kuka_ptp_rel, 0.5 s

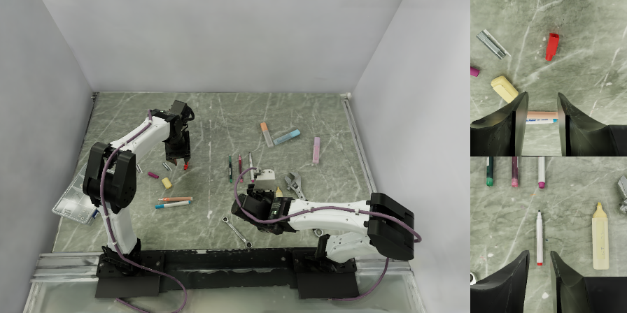R joints 70 76 39 -27 48 56, 189 -97 92, 80 1 -60, 3 -100 2, 23. L joints -21 109 82 -52 -5 -26, 343 169 83, 22 -1 -98, 9 -100 3, 31. Camera -179 18 968, 52 -4 -85, -3 -100 3

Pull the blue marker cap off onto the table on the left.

R: PTP_REL {A1 -0.02, A2 0.00, A3 0.02, A4 0.07, A5 -0.01, A6 -0.03}
R: GRIP(22.7)
L: PTP_REL {A1 2.49, A2 -6.87, A3 -9.43, A4 -0.53, A5 0.08, A6 -18.58}
L: GRIP(27.4)
